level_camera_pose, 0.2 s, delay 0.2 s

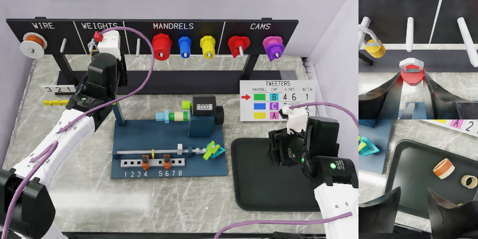R 304 760 297, -18 76 62, 96 -1 29, 47. L -174 697 537, -1 34 94, 100 1 1, 34. Camera 951, 2 89 46, 100 -3 0
R576690324482576562596499529047 L457674384499534594600501501034

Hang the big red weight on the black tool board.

R576690324482576562596500529046 L457671384499532595600500501000
